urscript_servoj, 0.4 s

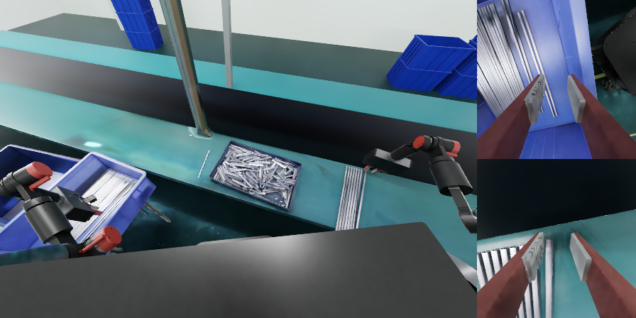R joints 138 -38 -116 -39 52 74 9, 483 -729 19, 19 -13 -97, -56 -83 0, 30. L joints -107 -88 55 -97 1 111 76, 386 581 43, 10 -8 -99, -66 -75 0, 25. Torso joints 567. Base. Head -6 54. Camera 106 -7 743, 58 -5 -81, -9 -100 0
servoj([2.4094, -0.6561, -2.0330, -0.6894, 0.9070, 1.2991, 0.1491]) # right
rq_move(147) # right
servoj([-1.8751, -1.5346, 0.9642, -1.6940, 0.0218, 1.9336, 1.3214]) # left
rq_move(163) # left
set_torso([0.567])
set_base([0.000, 0.000, 0.0000])
set_head([-0.0981, 0.9476])

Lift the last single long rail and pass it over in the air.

servoj([2.3923, -0.6454, -2.0273, -0.7387, 0.9173, 1.3801, 0.1899]) # right
rq_move(162) # left
set_base([0.000, 0.000, 0.0005])
set_head([-0.0982, 0.9456])
